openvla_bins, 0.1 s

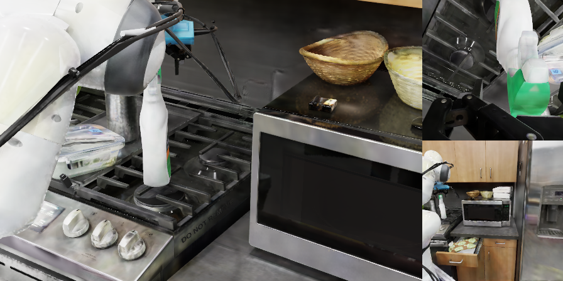R -115 -136 1342, -2 69 72, -100 2 -5, 89. Camera 768, 0 -91 -41

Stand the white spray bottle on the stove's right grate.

128 119 118 128 128 128 255
